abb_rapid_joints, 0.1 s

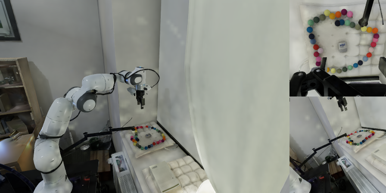R joints 22 27 13 -67 -4 96 24, 592 370 405, 0 5 -100, -16 99 5, 86. Camera 392 -695 896, 21 92 -34, 98 -22 0
MoveAbsJ [22.4,27.1,12.9,-67.4,-4.3,95.7,24.3], vmax, fine, tool0;
g_MoveTo 85.9;

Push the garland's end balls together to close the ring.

MoveAbsJ [22.4,27.5,12.9,-67.2,-4.3,95.8,24.4], vmax, fine, tool0;
g_MoveTo 86.1;
